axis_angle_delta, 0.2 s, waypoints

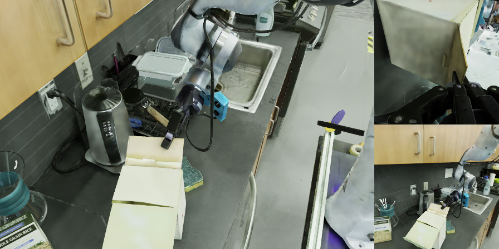R 489 34 203, 15 88 -44, -12 46 88, 3. Camera 241 528 801, 26 -67 -69, -93 -36 0

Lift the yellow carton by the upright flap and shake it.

position: 0.1 -0.4 -2.0; rotation: 0.33 0.73 0.60 1.1; gripper: 0.0
